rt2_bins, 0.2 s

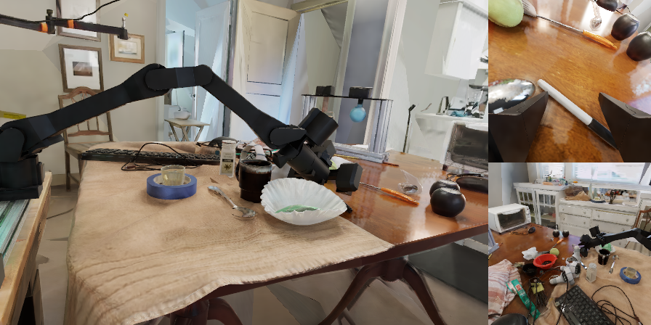R 659 -171 23, 82 3 -57, 22 -94 27, 64. Camera 124 -673 241, 46 86 -23, 89 -46 8

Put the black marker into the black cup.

0 136 124 129 128 128 128 65
